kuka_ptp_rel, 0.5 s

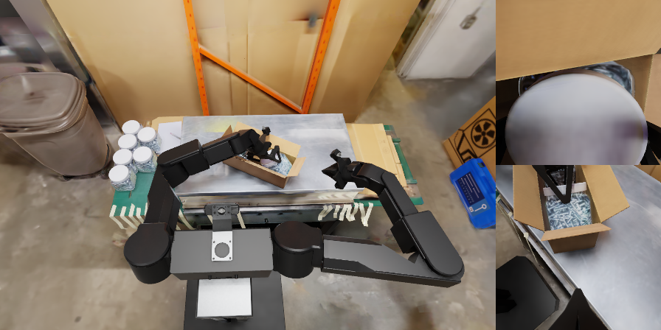R joints -59 102 62 -110 -90 41 35, 309 -374 369, 48 56 -67, 77 -64 1, 0. L joints 72 0 -73 79 107 41 -63, 431 -184 269, -16 -59 -79, -42 -69 60, 100. Camera -185 -48 1254, 52 -3 -86, -4 -100 2

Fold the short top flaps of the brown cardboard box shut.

L: PTP_REL {A1 10.65, A2 0.61, A3 -8.47, A4 0.98, A5 -3.29, A6 8.15, A7 -6.43}
